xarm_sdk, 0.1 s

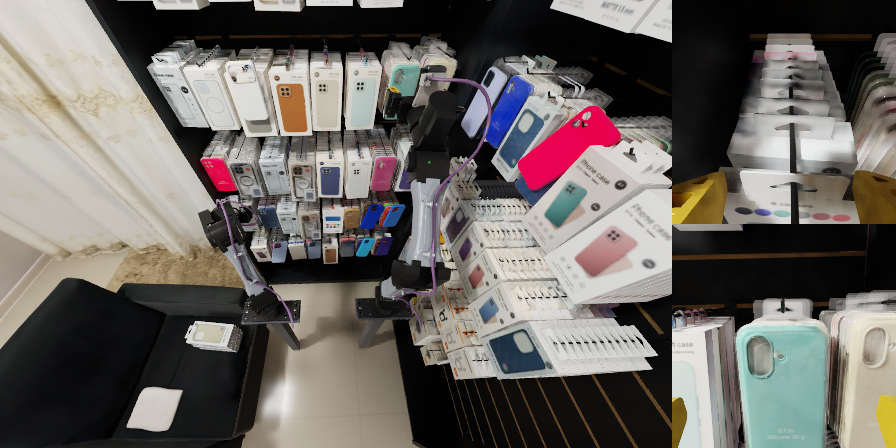R 364 -232 931, 97 1 23, 1 -100 0, 91. L 463 406 377, 95 7 -30, 7 -100 1, 60. Camera -256 -7 1181, 61 -3 -80, -4 -100 2
right.set_servo_cartesian([363.7, -231.9, 930.6, -0.7, -76.4, -178.8])
right.set_gripper_position(836)
left.set_servo_cartesian([463.0, 406.0, 376.9, 178.7, -72.5, 5.4])
left.set_gripper_position(548)

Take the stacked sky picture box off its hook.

right.set_servo_cartesian([363.8, -231.8, 930.6, -0.7, -76.5, -178.9])
left.set_servo_cartesian([472.4, 406.8, 375.3, 177.6, -73.8, 6.5])
left.set_gripper_position(555)
